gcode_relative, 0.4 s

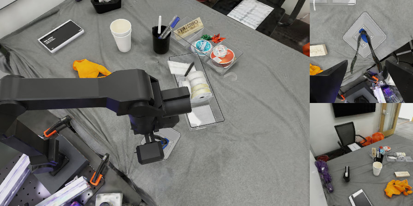R 237 -195 182, 3 -2 -100, -62 -79 -1, 75. Camera 115 -331 725, 35 29 -89, 64 -77 0

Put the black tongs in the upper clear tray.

G91 G1 X-2.2 Y2.1 Z20.8 A-3.6 B-4.2 C-1.1 S75.0
